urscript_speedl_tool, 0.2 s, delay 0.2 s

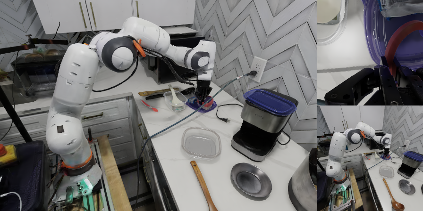R 244 527 793, 4 100 -6, 86 0 51, 11. Camera 582, -1 57 82, 100 2 0

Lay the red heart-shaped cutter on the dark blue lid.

speedl(in_tool([0.002, 0.001, 0.001, 0.00, 0.00, 0.00]), a=5)
rq_move(255)
